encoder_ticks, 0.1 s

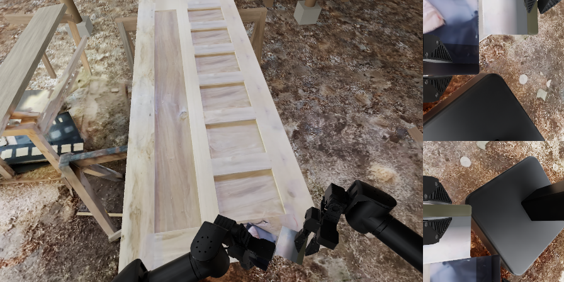R joints -30 -63 45 -99 -1 -26 100, 289 -264 61, -41 19 -89, 55 83 -8, 20. L joints -43 22 -70 -108 -24 40 -85, 284 -78 31, -21 -32 -92, -81 58 -1, 20. Camera 217 75 943, 54 -7 -84, -14 -99 0
1709,1329,2555,925,2040,1747,3186,20,1556,2300,1248,815,1772,2506,1082,20

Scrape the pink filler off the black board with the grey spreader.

1634,1332,2637,953,2028,1724,3177,0,1530,2267,1221,850,1795,2496,1096,0
